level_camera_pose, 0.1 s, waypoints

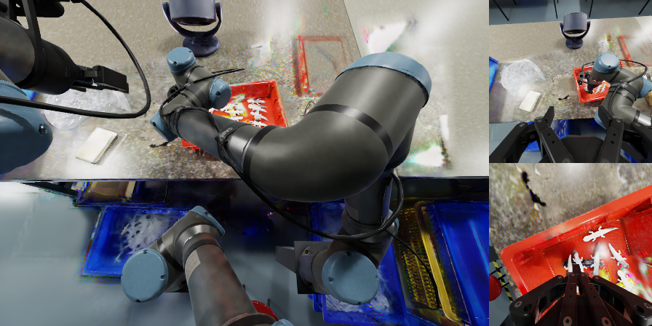R -169 690 447, 0 100 -1, 25 1 97, 2. L -297 325 303, 1 86 50, 100 1 -4, 88. Camera 753, 0 93 37, 100 0 0
R458672362500600499525501597002 L426581326501586550600501496088

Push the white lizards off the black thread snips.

R458672362500600500525500597000
